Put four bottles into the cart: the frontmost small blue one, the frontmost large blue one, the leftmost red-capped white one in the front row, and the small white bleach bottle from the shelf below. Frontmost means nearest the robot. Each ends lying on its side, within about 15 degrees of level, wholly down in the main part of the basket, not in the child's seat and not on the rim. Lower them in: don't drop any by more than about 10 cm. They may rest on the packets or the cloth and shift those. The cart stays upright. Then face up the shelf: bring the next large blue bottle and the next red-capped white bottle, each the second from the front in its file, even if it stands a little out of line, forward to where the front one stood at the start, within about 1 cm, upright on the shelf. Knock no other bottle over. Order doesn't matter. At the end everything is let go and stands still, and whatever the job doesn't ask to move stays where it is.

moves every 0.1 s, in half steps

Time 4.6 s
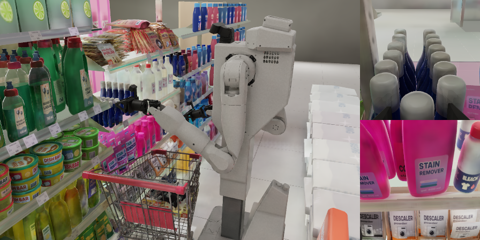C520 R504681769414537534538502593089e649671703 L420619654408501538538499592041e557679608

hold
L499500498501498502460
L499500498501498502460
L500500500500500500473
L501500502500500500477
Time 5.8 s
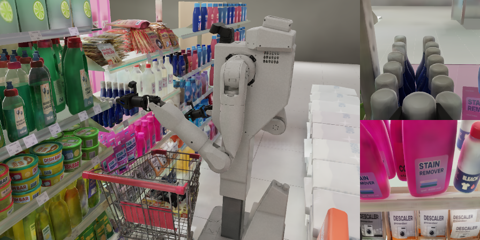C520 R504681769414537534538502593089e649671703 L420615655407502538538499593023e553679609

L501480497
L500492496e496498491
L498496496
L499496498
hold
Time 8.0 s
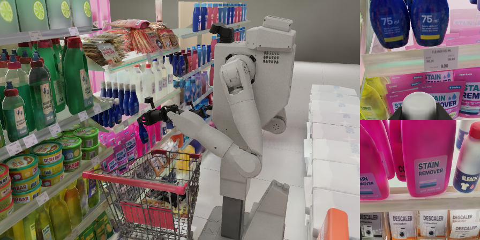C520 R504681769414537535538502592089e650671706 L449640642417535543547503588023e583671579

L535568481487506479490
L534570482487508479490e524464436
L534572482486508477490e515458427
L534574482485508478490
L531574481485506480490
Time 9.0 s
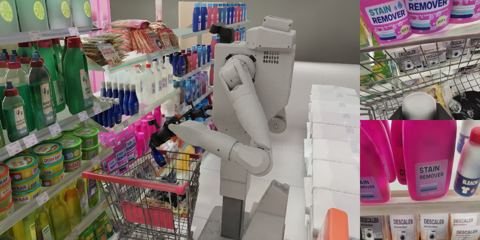C520 R504681770412534534537502593089e651671708 L464674635441570540559503581023e585655554

R502512536503496507500 L520578490486506477490
R503514540503496507500 L517574493485508478490
R502514536504494509500 L513574488483508479490e418440426
R502514540505494511500 L511578489482510477490e411442435
R500514543506496508500 L510584492482510477490e403446447
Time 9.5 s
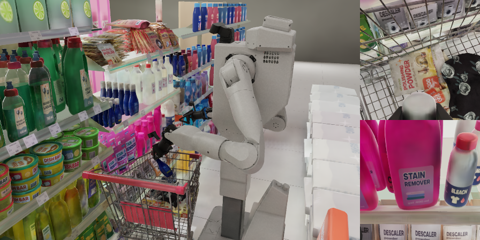C520 R505684779409526532533502594089e652670714 L470693635458584536564499577023e571645541

R500512541504496509500 L503584490482508477490e397452460
R499510539505494511500 L494574492483508479490
R500510541505494511500 L488566492483508481490
R500514541504494509500 L484564493484508483490e397470492
R499510539504494509500 L486562497486508482490e398470499
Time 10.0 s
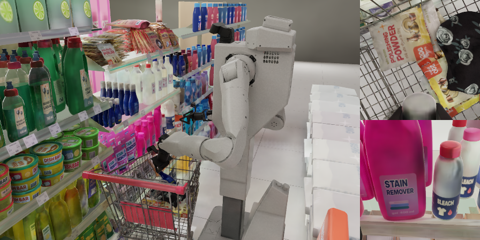C520 R505687789405516528529502596089e651671720 L474713635479594527568494573023e550638537

R499510539504496509500 L484566492484508483490e399474507
R500510541504496509500 L481572495483506481490e399484518
R499510539504494509500 L482578494483506479490e394484526
R496510538506494508500 L487588495482504477490e393488533
R496508538506496508500 L486598493479504474490e388490542
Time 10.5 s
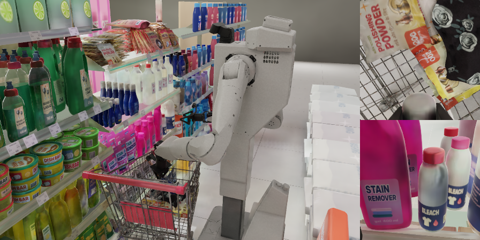C520 R505689798403507524525501597089e649672727 L475725636492597521570491570023e535635539

R492508534503496507500 L487608488477498475490e387496551
R489506531503496507500 L486618486476494473490e393506559
R486504529502498506500 L487626484474490474490e400516567
R482502525502498504500 L486634482473482476490e418530573
R480500519502498504500 L487638484474474478490e433544579
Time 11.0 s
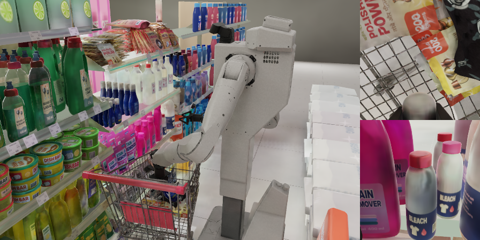C520 R502691805403502523523500597089e644673731 L476741634503599511566490574023e524637546

R478500515 L494638490475470480490e447552582
R475498513 L495626493479466485490e463556578
R473498509501498502500 L494604500483466490490e481552569
R473498507 L495576504489472494490
R474500506 L500556504492478497490
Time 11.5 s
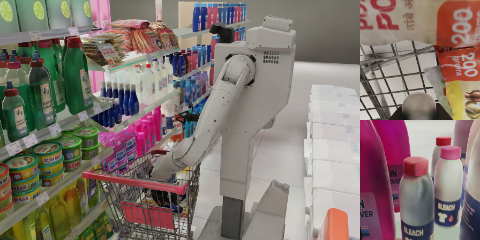C520 R497691807403500522522500597089e639675734 L477766632512599498545496589023e519648560

R480498504 L502544499493484499490
R484498504 L505538496495486498490e486508523
R488500503 L509534496494488496490e480500519
R488500503 L501526491495490498490
R490500502 L484514498496490502490
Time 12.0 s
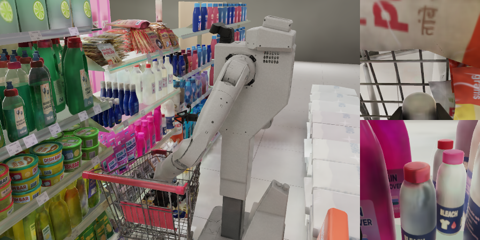C520 R494691808402499522522501598089e636675735 L479775630514599494534501594023e518651565

R492500501 L488512503498492501490
R493500503 L502516504497494499490e483500516
R492502501 L505516502497496497490e480496515
R492502501 L493512499497496499490
R494500502 L487508501498494501490
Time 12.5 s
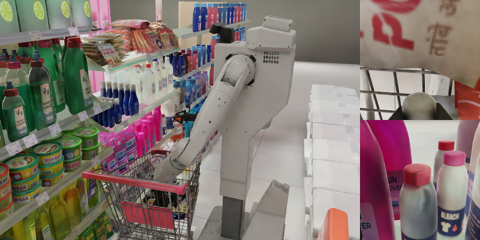C520 R492691808402499522522501598089e635676736 L479779630515599493529503596023e516652567

R496500502 L492504501
L502502504
hold
Le492496501
Le492496501
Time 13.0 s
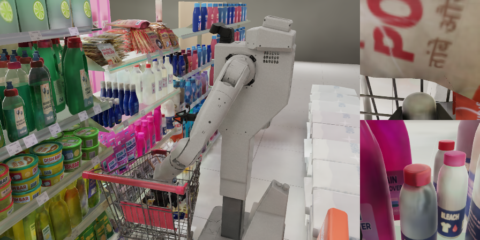C520 R492691808402500522522500598089e635676736 L479779630514599493528503596023e516652568

L495498498
hold
hold
hold
hold
hold
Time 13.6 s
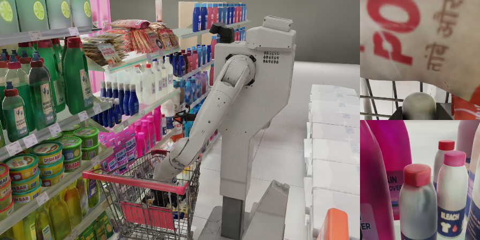C520 R492691808402500522522500598089e635676736 L478779631514599493528503596023e515652568

hold
hold
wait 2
L500502500500500500525
L499500498500500500525
L500500500500500500523
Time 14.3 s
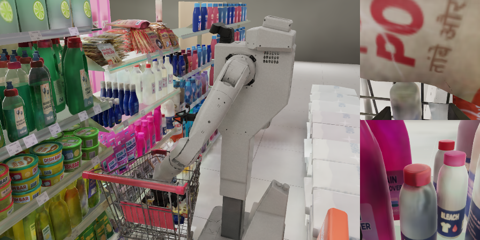C520 R492691808402500522522500598089e635676736 L478779630514599493528503596044e515652568

L501500502502500499505
hold
hold
hold
L493454503
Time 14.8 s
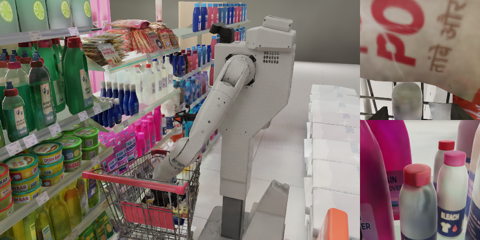C520 R492691808402500522522500598089e635676736 L478778630515599493528503596047e515650567

L485406506
L480378508505502511500
L470376506510502524500
L484386502513504531500
L496394502514506535500
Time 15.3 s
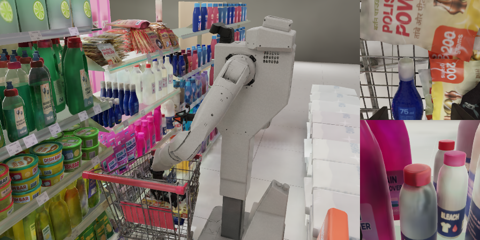C520 R492691808402500522522500598089e635676736 L472750635498600501529500596047e514637553

L503402501514506535500
L510406503516506533500
L502404506516504534500
L499402507517504536500
L496398510517506536500
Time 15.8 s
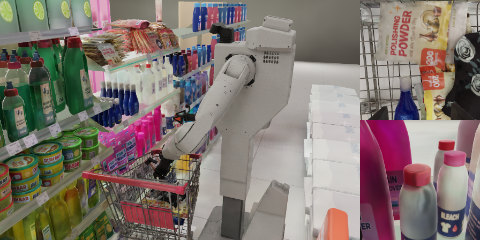C520 R492691808402500522522500598089e635676736 L472726637467593515534497594047e518622539

L498398512516506534500
L498392516516504534500
L496388521517504536500
L496384528516506534500
L496386528516506534500
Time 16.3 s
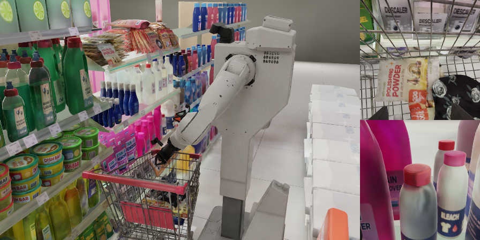C520 R492691808402500522522500598089e635676736 L471699644442575531541494591047e520610531

L491384532516504533500
L493384535515504531500
L493386540514504529500
L493386542514504529500e507496495
L488384544514504529500e504504498
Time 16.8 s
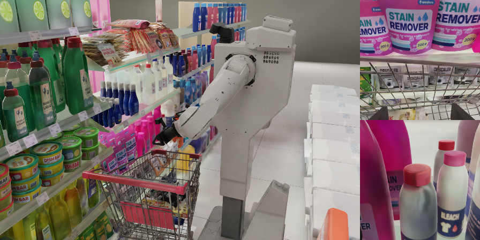C520 R492691808402500522522500598089e635676736 L467670653425553540545495589047e520605529

L494382548514504529500
L508394551513506525500
L499396550514504523500
L489386552515504526500
L488382550513504527500
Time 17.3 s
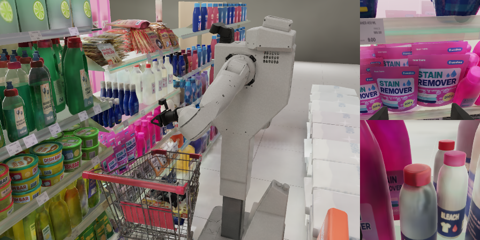C520 R492691808402500522522500598089e635676736 L465644664417531547549497587047e519608532

L493388551513506527500
L493388551515506526500e494554526
L489384552515504526500e495566535
L493390552514504524500e492578544
L488422555511504517500
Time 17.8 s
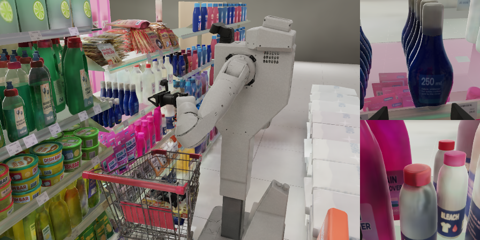C520 R492691808402500522522500598089e635676736 L462616675415506552552500586047e515619539

L469444550509502511500
L462466539505502507500
L468482526e501556539
L476494516e515554531
L486510512
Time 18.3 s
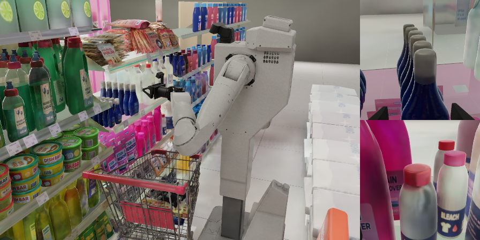C520 R492691808402500522522500598089e635676736 L454608682415499552552500585047e513632548

L492518516
L487504510e513536521
L486498508e516542524
L489500509
L494512511
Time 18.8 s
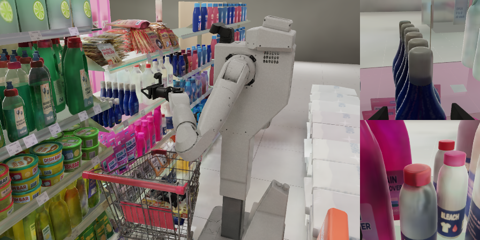C520 R492691808402500522522500598089e635676736 L452608685415499553553500585047e515638553

L493504505e510522513
Le511518511
hold
L503506501
L500504500
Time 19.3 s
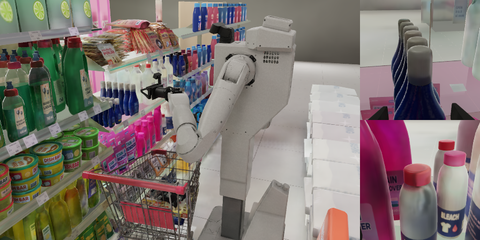C520 R492691808402500522522500598089e634676736 L451609685415500553553499585047e516641555

hold
hold
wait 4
R471498503500500500460 L480502515
R442494507500500500460 L458506528
R421488509501500502471 L445504535e493548561
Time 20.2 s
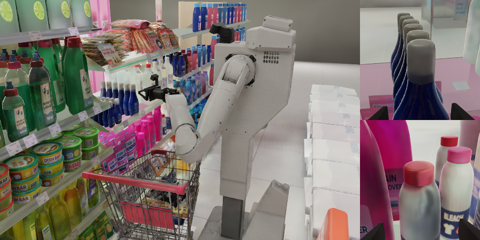C520 R486692809402501522522500598050e630677738 L446612688415502553553500585047e515643558

R427482513502500504491 L451492533e498550564
R450486510 L469494524
R463496509 L477502523
R466500506 L475498517
R469504504 L474494515e499524535
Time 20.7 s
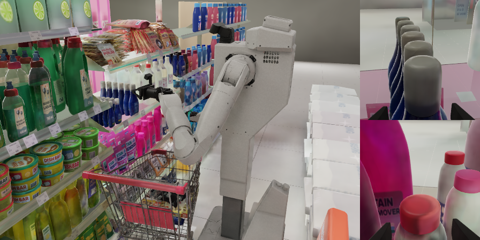C520 R474690811402500521521500598045e619678742 L438611693415501553553500585047e514650567

R473500502 L481492517e506528536
R476494505 L486498514
R479496502 L490504513
R483500501 L489500509
R483502501 L490496508e504514520
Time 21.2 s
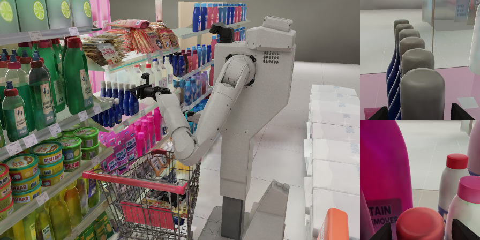C520 R470690812402499521521499598045e615678743 L434611696415501553553500585047e514653572

R483500501 L490496508e505516522
R485498500 L493498509
R491498499 L495502504
R497500499
hold
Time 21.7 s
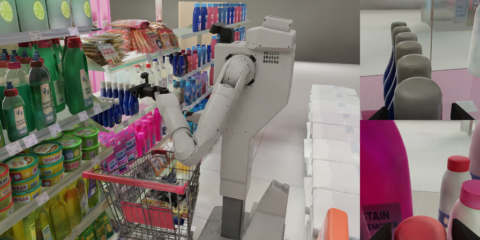C520 R468689813402499521521500598045e613678744 L433611697415501553553499585047e514655575

hold
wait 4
R499500498500500500460 L501500502500500500460
R499500498500500500460 L501500502500500500460
R500500500500500500466 L500498500500500500467
R500500500500500500467 L500500500500500500471
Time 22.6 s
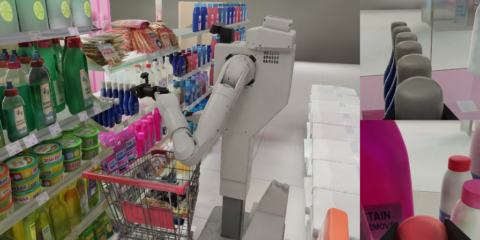C520 R467689813402499522522500598033e612678743 L433611697415501553553499585030e514655575

R500500500500500500467 L500500500500500500471
L500500500500500500471
R500488500 L500482500
R500476500 L502464499
R502470499 L500452500
R502458499 L502440499e491510530
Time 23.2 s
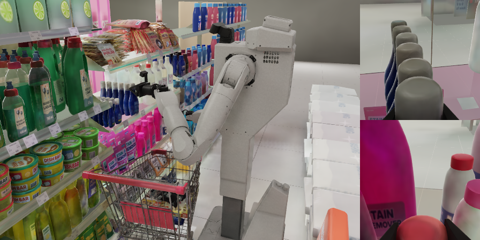C520 R468689811402503521521500598033e613678743 L433609697415505553553501585030e513655577

R501464502 L504448500506500504490e497512525
R498474505 L505468502506500504490
R499480507 L503488501
R499482507 L500490500
R498482505 L498486496
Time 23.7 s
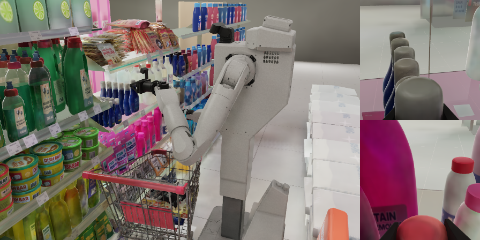C520 R468687811402502521521500598033e614678743 L433605698416504553553500585030e512656580

R498482505 L498486496
R498482505 L498486496
R498486505 L498488496
R499490503 L499492498
hold
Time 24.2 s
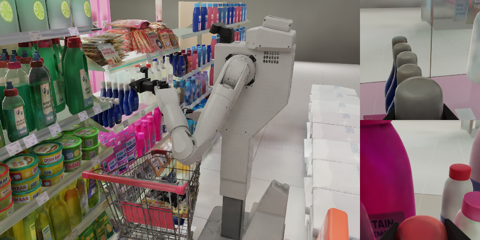C520 R468685812402501521521500598033e614678743 L433603697415502553553500585030e512656579

hold
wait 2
R528500489 L523500488
R555498477 L545500477
R567498473 L556504473
R573514468 L556514473e554522480
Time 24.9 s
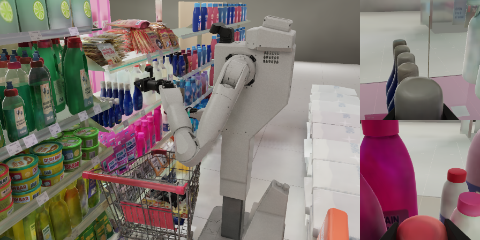C520 R476682809402499521521499598033e622678740 L441601693415500553553500585030e516656575

R572512464 L555516471e562526483
R563504470 L550512473
R550500469500496496490 L544526482497502493490
R540500462502492495490 L531524474495500493490
R529498449503488492490 L521536467492500490490e550506473
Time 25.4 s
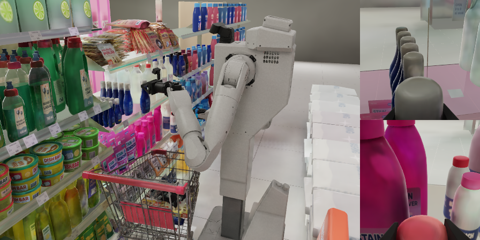C520 R489682801402501519519498598033e636675736 L451603686415503553553500585030e527659570

R522498443505484491490 L518550465490502487490e554506469
R511496433508478488490 L513562462489502483490
R504494425509474485490 L516574465486502482490
R501494435509476485490 L510564468485502485490
R501490435510476487490 L507558465486502486490
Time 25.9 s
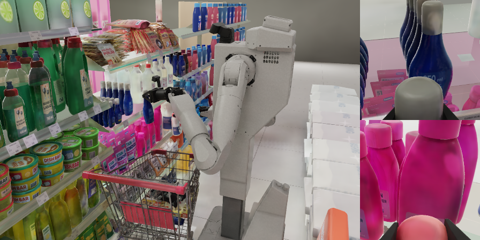C520 R490679784401510500499491600033e644672740 L453616677417517553554501584030e537657560

R503492434510476487490 L509560464487502484490
R504494436508476488490 L510560466487500484490
R502494436508478488490 L512562467487502484490
R501496435509476485490 L512564465487502484490
R502492430509474485490 L508562458485502485490
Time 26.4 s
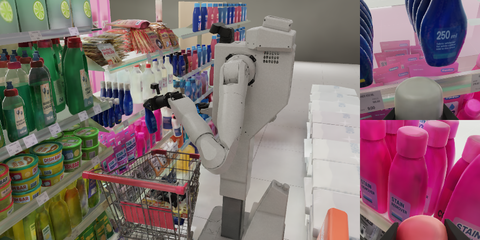C520 R490677767404521480477486596033e647669748 L455628669420531551555503584030e543651550

R500488431512474487490 L511568459484502483490e514450445
R498486432513474488490 L511570459483502481490e509444442
R497486430510474487490 L510570457483502481490
R497488441508478488490 L507560460485500485490
R495488441511478489490 L510564461487500484490
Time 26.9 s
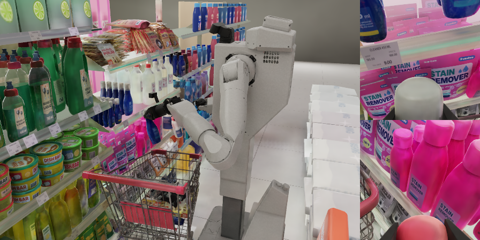C520 R490675750413532463456483588033e645667757 L456639659425545548556506583030e546641540

R493488436511478489490 L512568461486502482490e501444456
R493490436511478489490 L509568459484502483490e494434453
R490488435509478490490 L508568456482502483490
R489492435511478489490 L508564456484500483490
R486490439509480490490 L510566457486500482490
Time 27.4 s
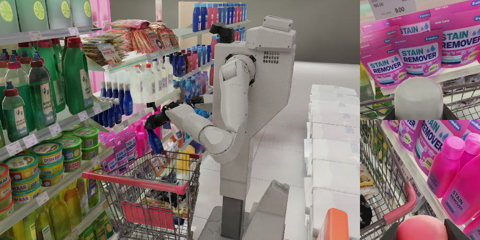C520 R489673731427544448436482575033e636666766 L457654650432560542557507582030e546629531

R483490438509482490490 L516572459485502480490e492446471
R480492435509482490490 L513570458483502481490e481438469
R480492435510480492490 L508566458482502483490
R478494436508482492490 L505562459485500485490
R473498440508484492490 L510568461486500482490
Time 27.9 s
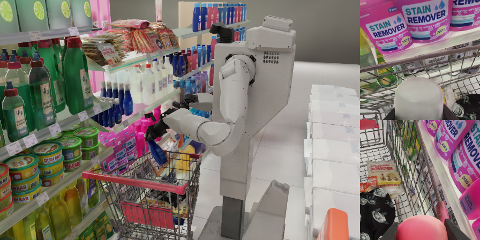C520 R487672715440553440423483561033e623667771 L459666642440571537559509580030e544620527

R470498437508486492490 L513570462486500482490e472454485
R471496434505484491490 L513568464484502483490e462448486
R470496432505484491490 L510564466484502483490
R468498438506486493490 L504560464485502485490
R467500436508488494490 L507564469487500484490e472482501
